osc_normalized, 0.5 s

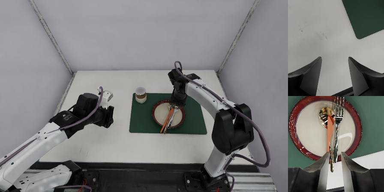R 349 -187 123, 35 -9 -93, -36 -93 -5, 25. L 250 168 159, 64 -31 -71, -40 -92 4, 50. Camera -114 -34 796, 62 3 -78, 2 -100 -2

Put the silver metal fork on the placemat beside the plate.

[0.001, 0.019, 0.004, -0.025, 0.005, -0.013, 0.40, -0.012, 0.031, 0.005, 0.026, -0.003, -0.010, -0.16]
